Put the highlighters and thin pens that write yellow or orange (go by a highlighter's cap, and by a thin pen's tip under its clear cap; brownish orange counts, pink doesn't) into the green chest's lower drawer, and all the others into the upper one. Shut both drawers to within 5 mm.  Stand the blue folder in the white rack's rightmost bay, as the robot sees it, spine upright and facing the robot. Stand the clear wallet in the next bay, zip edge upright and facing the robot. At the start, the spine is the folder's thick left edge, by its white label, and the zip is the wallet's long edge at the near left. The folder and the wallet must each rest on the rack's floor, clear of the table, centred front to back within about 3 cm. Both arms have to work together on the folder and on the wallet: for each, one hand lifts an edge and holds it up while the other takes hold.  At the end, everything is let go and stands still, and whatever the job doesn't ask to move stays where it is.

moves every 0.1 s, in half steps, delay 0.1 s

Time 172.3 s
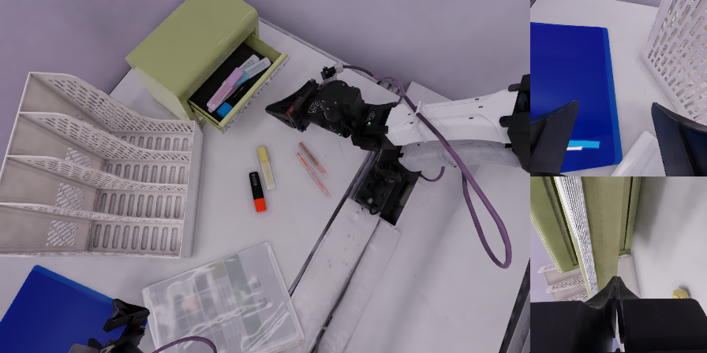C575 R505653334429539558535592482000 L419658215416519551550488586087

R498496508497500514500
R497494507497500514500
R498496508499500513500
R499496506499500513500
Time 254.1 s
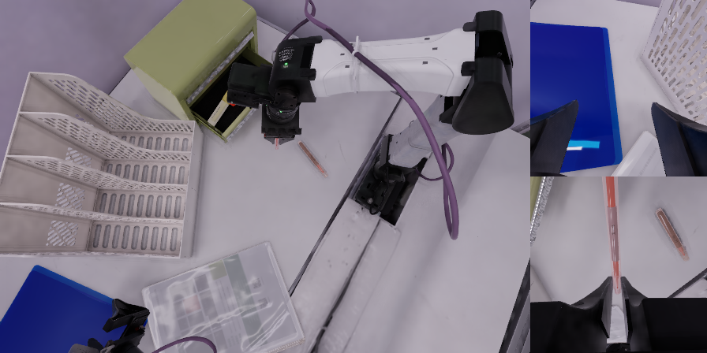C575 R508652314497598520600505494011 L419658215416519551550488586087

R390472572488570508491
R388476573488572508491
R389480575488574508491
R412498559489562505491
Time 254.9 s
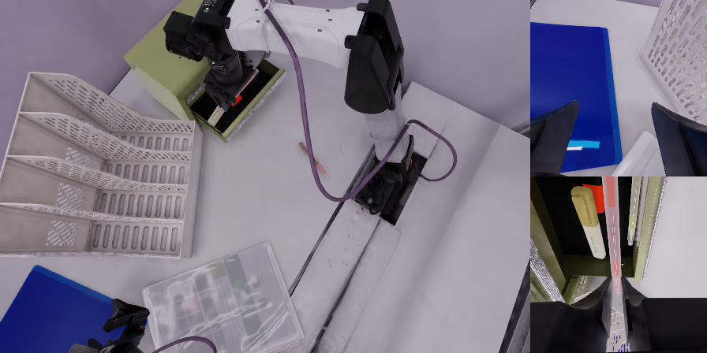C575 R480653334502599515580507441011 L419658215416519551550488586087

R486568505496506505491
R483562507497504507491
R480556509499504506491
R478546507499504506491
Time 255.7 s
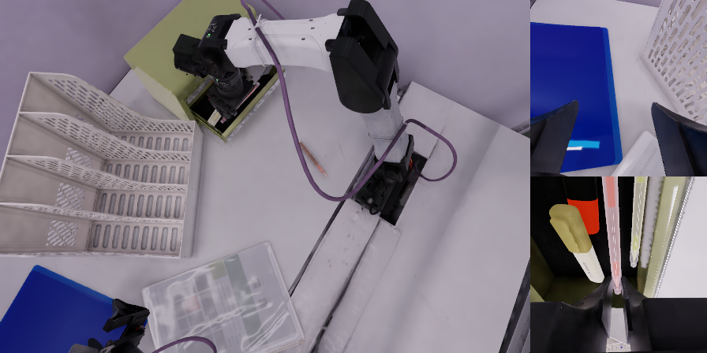C575 R479666334503599514579507439011 L419658215416519551550488586087

R491514501497502502509
R494514502497502502507
R496512501
R496512501
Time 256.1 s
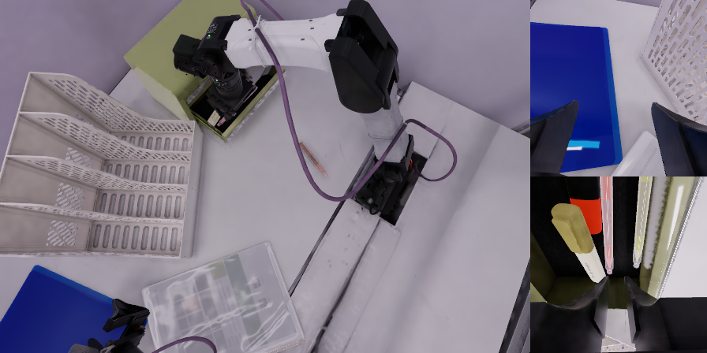C575 R478666335501599514579508439019 L419658215416519551550488586087

R497512499
R496512501
R494512499
R496510501
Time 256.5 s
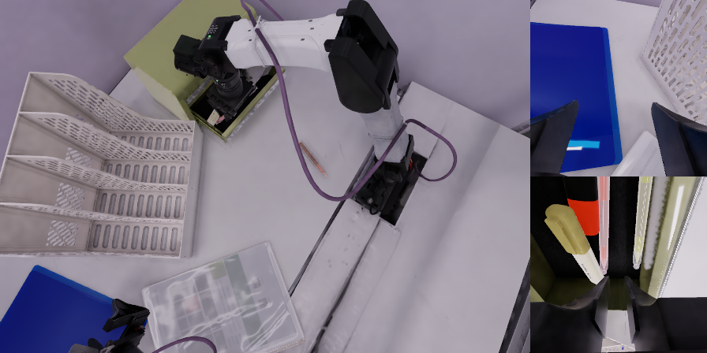C575 R478667335501599514578508439019 L419658215416519551550488586087

R494510499
R496510501
R496510501
R494510499
R494510499
R496510501
R494510499
R494510499
R494510499
R494510499
R494510499
R497510499
R497506499
hold
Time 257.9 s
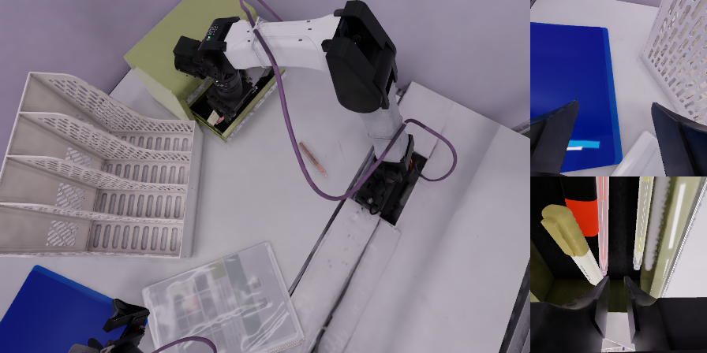C575 R478668335501599513578507438019 L419658215416519551550488586087

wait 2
R500490500
R502478499
R503446498
R503412498
R516390492503492501500
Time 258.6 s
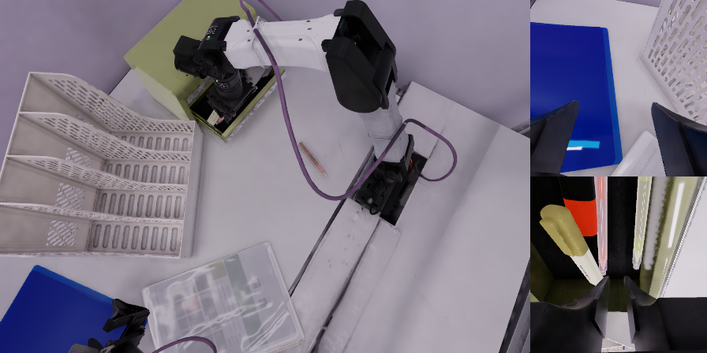C575 R478666334502599513578506438019 L419658215416519551550488586087

R534386482503482501500
R572418463505460497505
R596438452509440499505
R614464444512424499508
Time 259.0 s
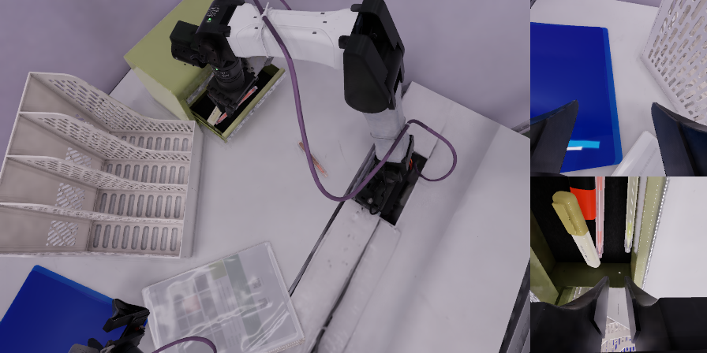C575 R483657332503599512582505443021 L419658215416519551550488586087

R610482445513416501500
R596496449515412504506
R588504452518410505500
R588512455518410505500
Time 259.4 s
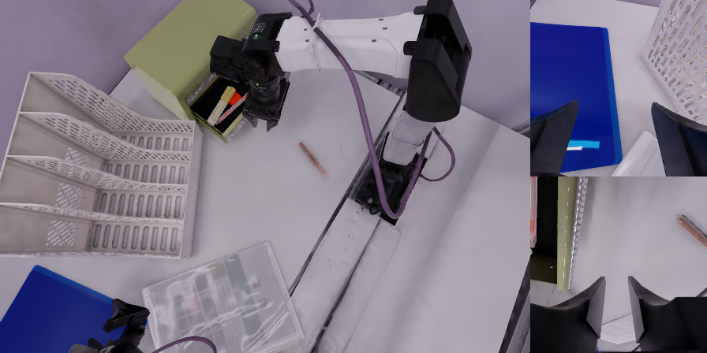C575 R504657322502599513597501475029 L419658215416519551550488586087

R586516456518410505500
R584522460516412506500
R584528460518412505500
R571526469516422506500
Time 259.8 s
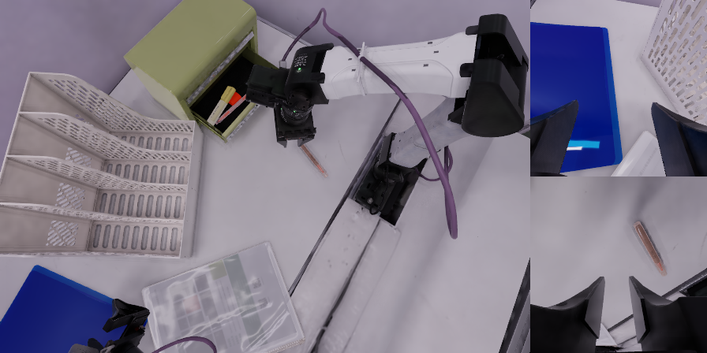C575 R522663313498599515599500514030 L419658215416519551550488586087

R557522474516430506500
R533512488514448507500
R518506495512460507500
R506500501510472508500
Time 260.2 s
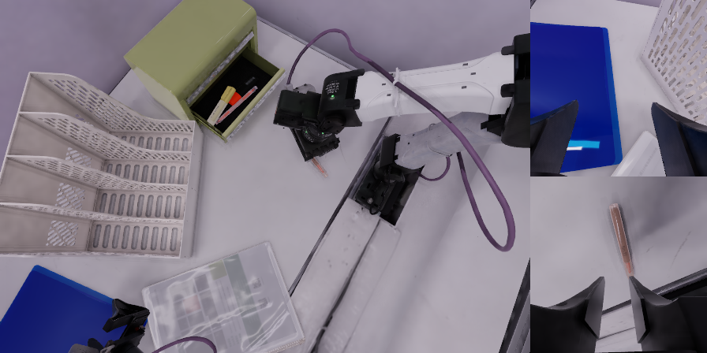C575 R533668307493598516590499543030 L419658215416519551550488586087

R502498503509478506500
R501498502509482506500
R503496501509482506500
R503498501509484506500
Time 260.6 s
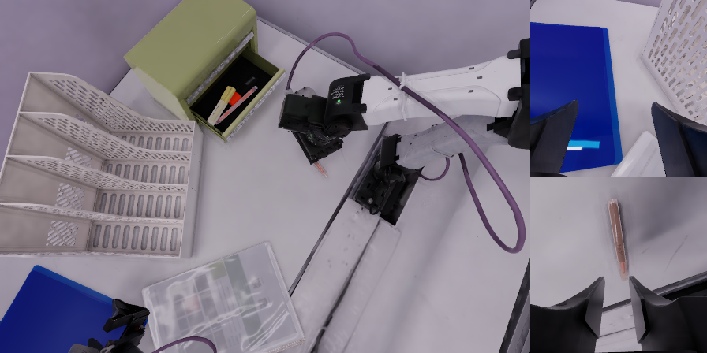C575 R535669306491598517587499550030 L419658215416519551550488586087

R503496501509484506500
R503498501508484504500
R503498501508484504500
R499496503508488504500
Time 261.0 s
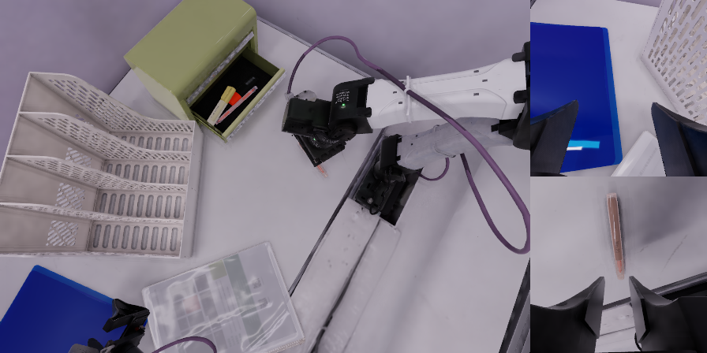C575 R537669305490598517585499553030 L419658215416519551550488586087

R498494504509490506500
R494492506507492507500
R494492506506492506500
R493494507506492506500
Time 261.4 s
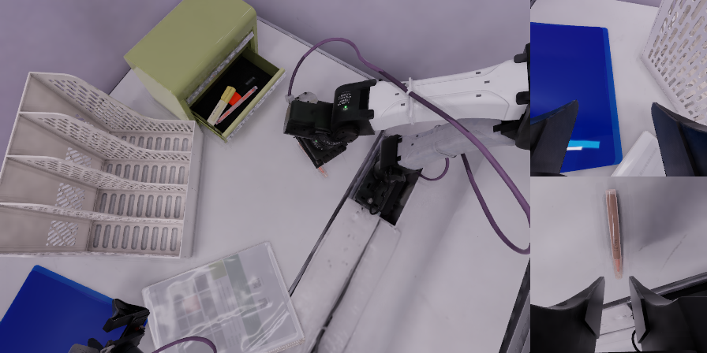C575 R538670305490598517583499555030 L419658215416519551550488586087

R493494507506494506500
R492494506506494506500
R493494507506494506500
R494494506506494506500
R493494504506494506500
R494494506506494506500
R493494507506494506500
R492494506506494506500
R492494506506494506500
R494494506506494506500
R494494506506494506500
R494494506506494506500
R493494507506494506500
R492492506506494506500
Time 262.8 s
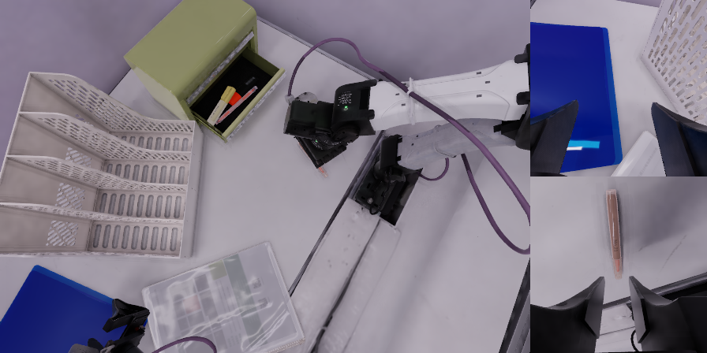C575 R538670305490598517583499556030 L419658215416519551550488586087

R493494504506494506500
R493494504505496504500
R493494504505496504500
R493494504505496504500
R493494504505496504500
R493494504505496504500
R493500507505496504500
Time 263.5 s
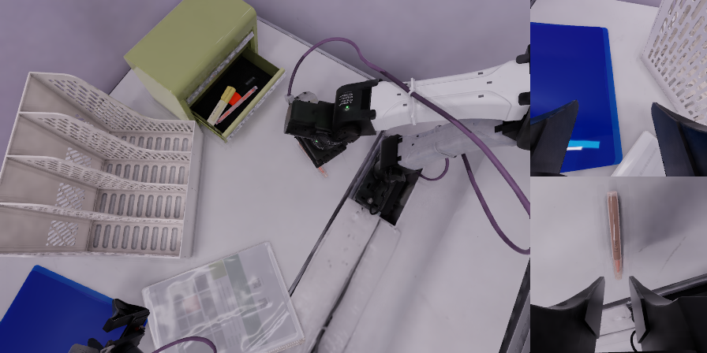C575 R537669305489598518583499556030 L419658215416519551550488586087

R491506508
R492512510
R495518511
R495522511
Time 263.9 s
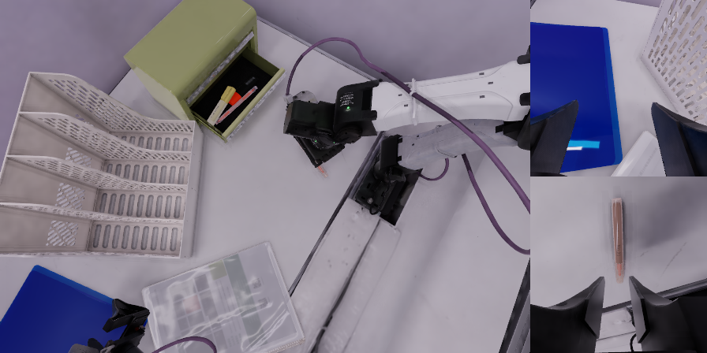C575 R536670306486597519581500558030 L419658215416519551550488586087

R495524511
R496522512
R498522511
R498524508
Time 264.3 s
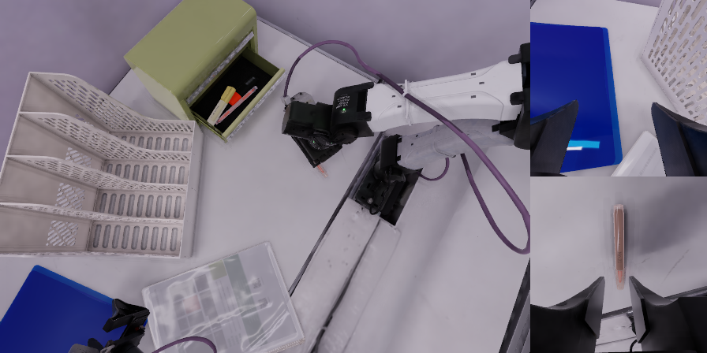C575 R535672307486597520581500559030 L419658215416519551550488586087

R500524507
R500524507
R498524508
R497522507
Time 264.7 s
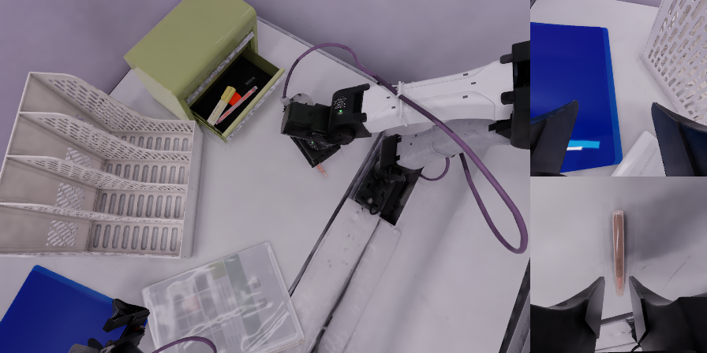C575 R535675308486597520581500559030 L419658215416519551550488586087

R499524506
R499524506
R499524506
R499524506
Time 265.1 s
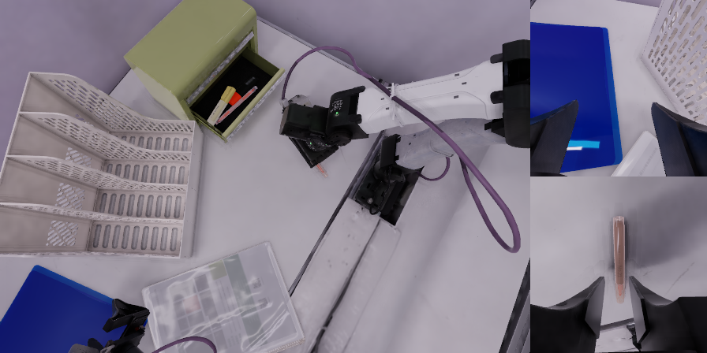C575 R534677308486597520581500559030 L419658215416519551550488586087

R497524507
R499524506
R501524504
R502524503
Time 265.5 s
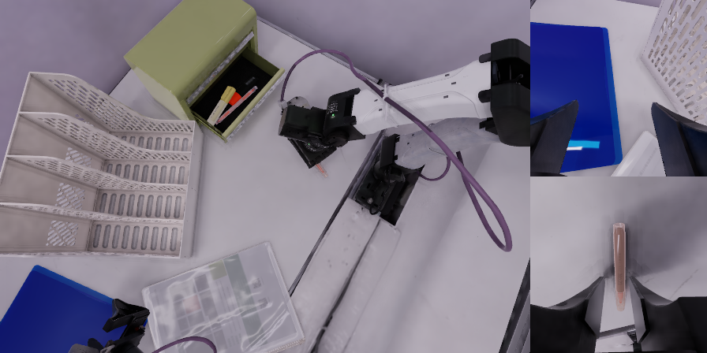C575 R534680309486597520581500559030 L419658215416519551550488586087

R502522503
R500500500500500500500
hold
R500498500
hold
R501498502500502500471
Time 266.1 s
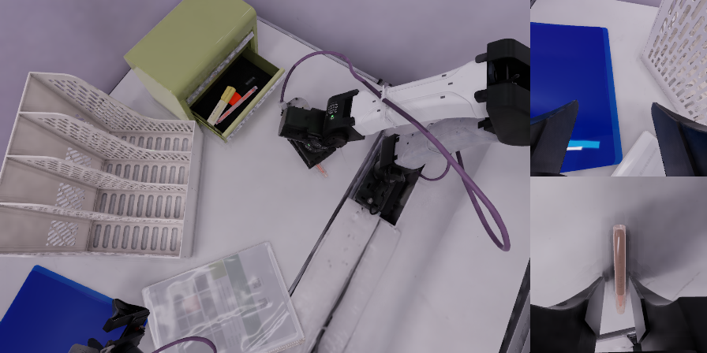C575 R534681309486597520581500559030 L419658215416519551550488586087

R501498502500502500471
R501498502500502500482
R501498502500502500491
R501498502500502500491
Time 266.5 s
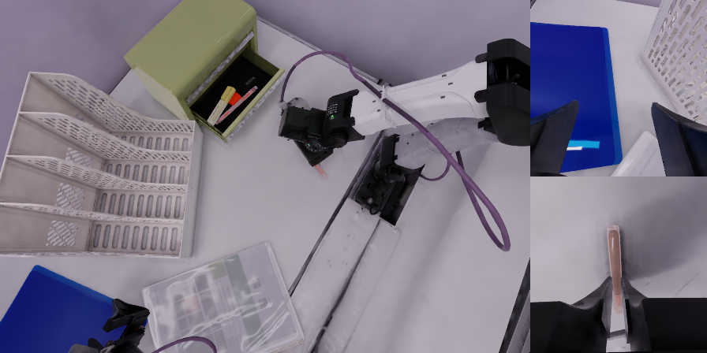C575 R534681309486597520581499559011 L419658215416519551550488586087

R501498502500502500491
R500498500
R500498500
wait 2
R500488500
R502478499
R498454501
R493432504500498500491
R476424518502476499491
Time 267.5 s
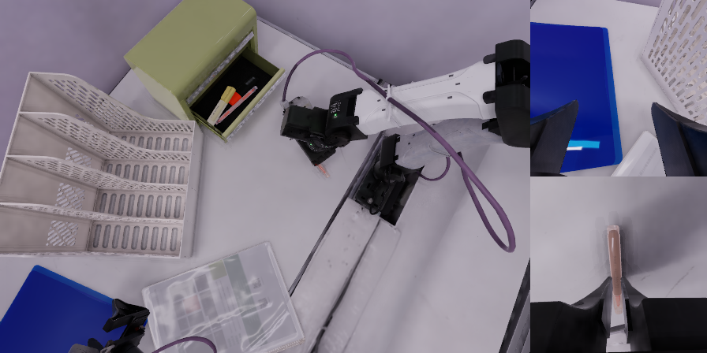C575 R535678309486597520581499559011 L419658215416519551550488586087

R471430529503456493491
R470444537504436488491
R470454542502426484491
R466458542502420484491
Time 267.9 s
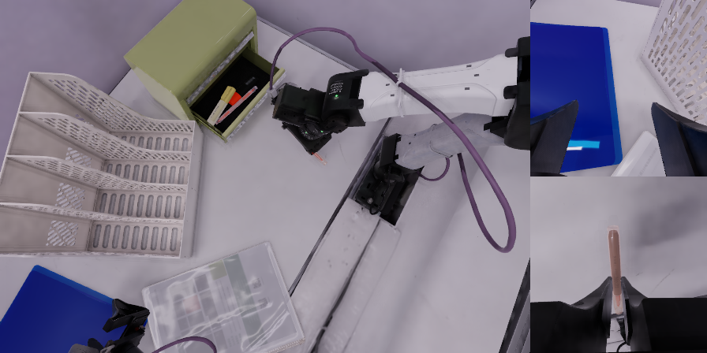C575 R530667314483596521569497572011 L419658215416519551550488586087

R461458543502418484491
R457456544501416487491
R457458544501414487491
R457460544501414487491
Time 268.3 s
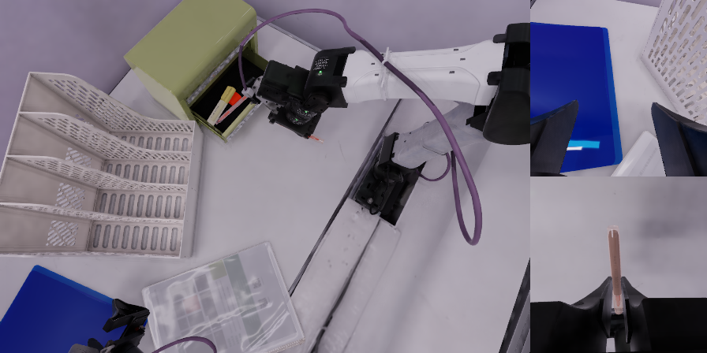C575 R524661321482597518539490591011 L419658215416519551550488586087

R455462545500414486491
R452462547500414486491
R450466551498416487491
R448468552499416488491
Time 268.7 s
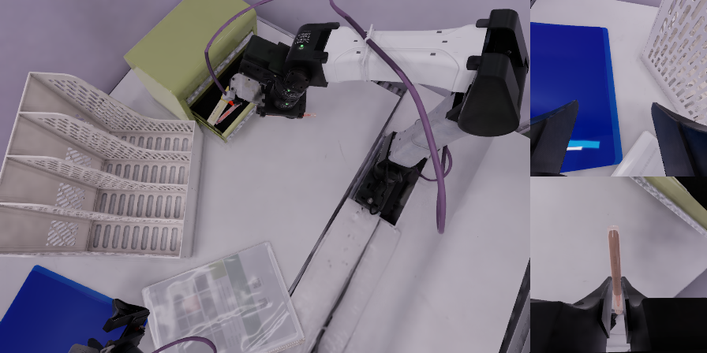C575 R518654330483597514502486599011 L419658215416519551550488586087

R447472553499416488491
R439476556499414488491
R434480559499414488491
R427486564498414489491
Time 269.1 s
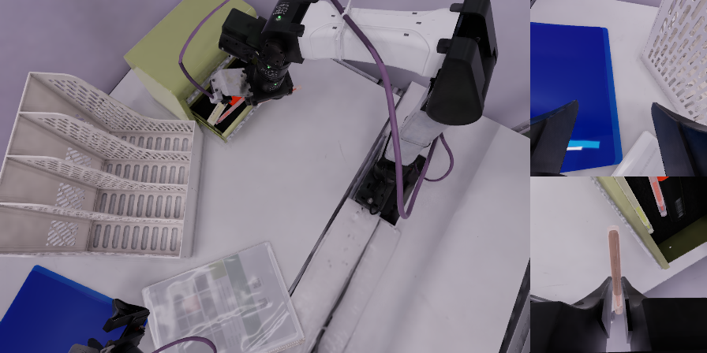C575 R509649340484598511465484592011 L419658215416519551550488586087

R427490566498414489491
R438506554496426491491
R449522542496436491491
R470548520493456493491
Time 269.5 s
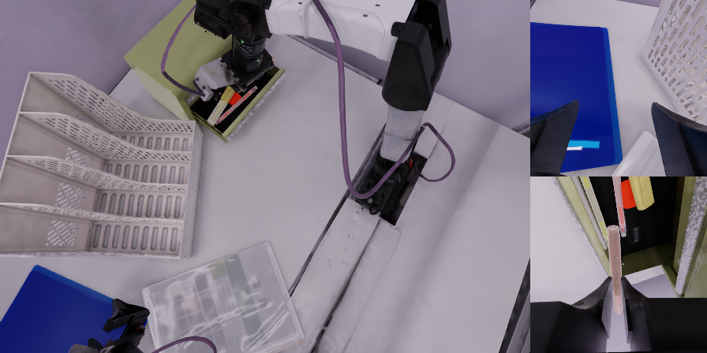C575 R498647352485599508434484573011 L419658215416519551550488586087

R478564510492472496491
R482572505493484500491
R482582502492492503491
R484582501492494503491
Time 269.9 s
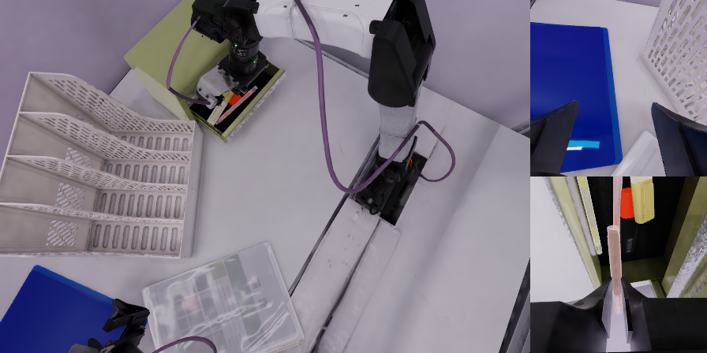C575 R496654354488599507424487564011 L419658215416519551550488586087

R482576502492496503491
R481562503492498506491
R483554504492498506491
R487544502492498506491
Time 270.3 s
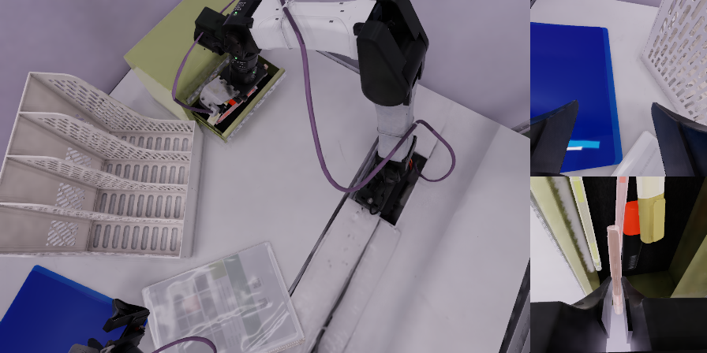C575 R495662355488599506423487563011 L419658215416519551550488586087

R492538498492498503491
R492532496491498501514
R494528494491498501510
R496528493490498500508
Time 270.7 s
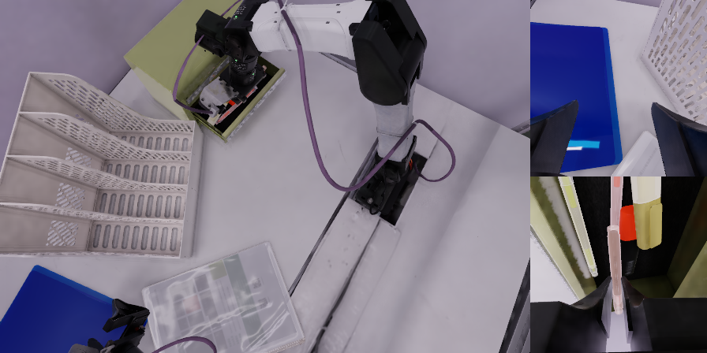C575 R494664355487599507423486563016 L419658215416519551550488586087

R497526492490498500500
R497526492490498500500
R497524492490498500500
R497524492490498500500
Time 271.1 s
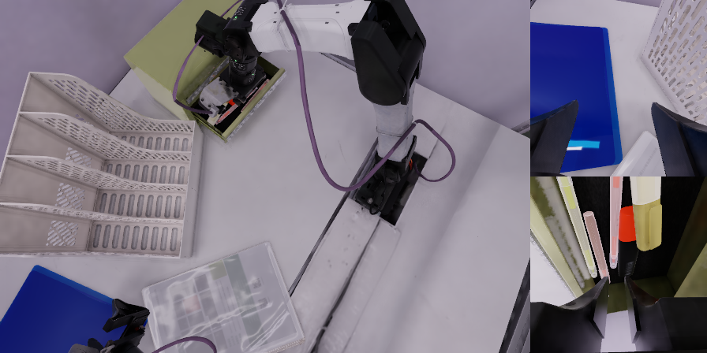C575 R494665356487599507423486563020 L419658215416519551550488586087

R497524492490498500500
R497524492490498500500
R497524492490498500500
R498522494491498501500
R498514497
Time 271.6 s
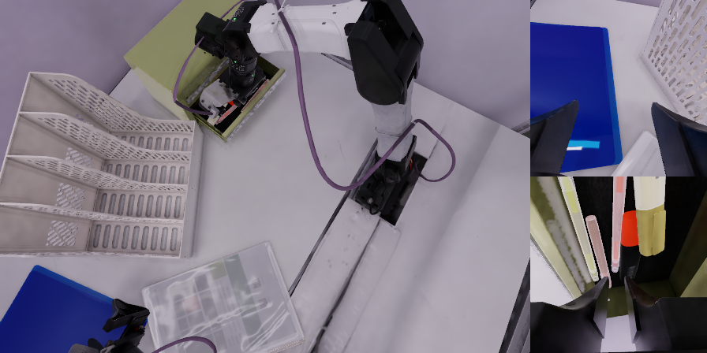C575 R494667355488599505423488563020 L419658215416519551550488586087

R499504498
hold
hold
hold
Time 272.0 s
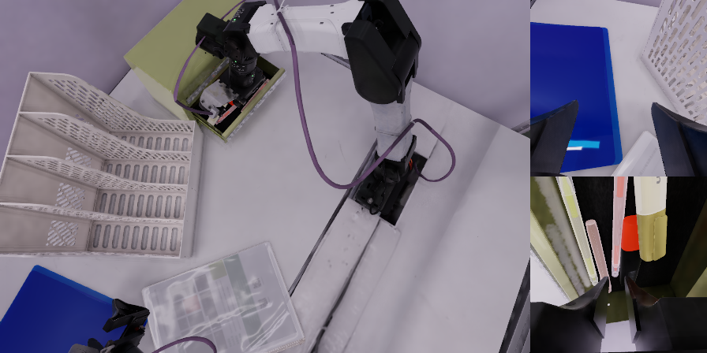C575 R494668355487599503423488562020 L419658215416519551550488586087

hold
R503490498
R503480498
R507448496
R510418493
R508388483503496505500
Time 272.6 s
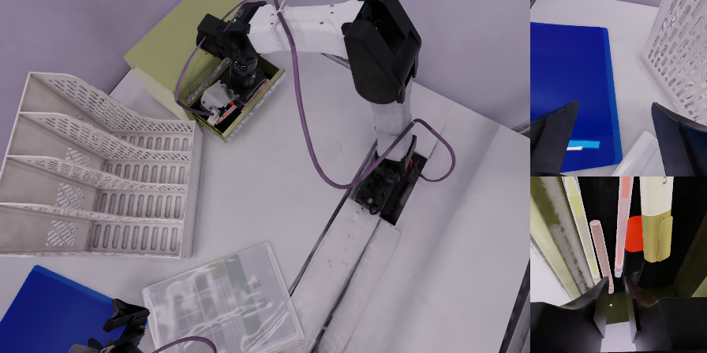C575 R495667354489599501423490563020 L419658215416519551550488586087

R505364472505492511500
R509384438507478524492
R509410407506464534492
R509446381506452542491
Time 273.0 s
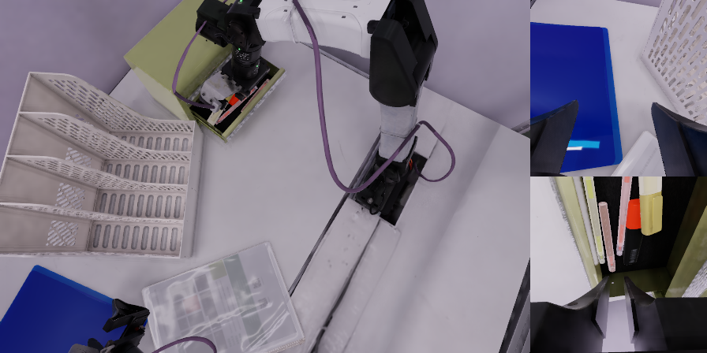C575 R497655351484599502421486560015 L419658215416519551550488586087

R499466377507446546500
R480476395509448552490
R470476409509450557494
R463476421515478558500
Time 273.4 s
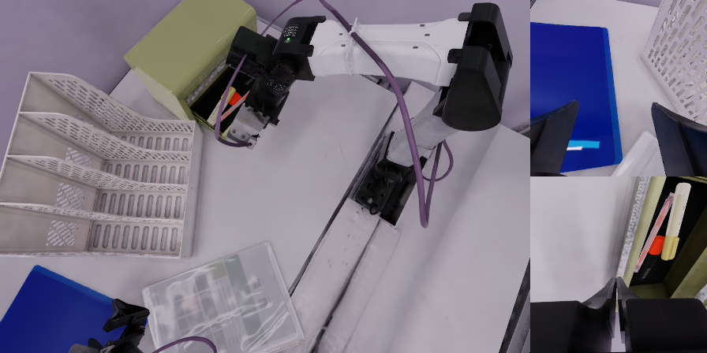C575 R502654332469595497412472539001 L419658215416519551550488586087

R462472426520504561500
R460470433521526563500
R461468446520544566500
R461464464519556567500
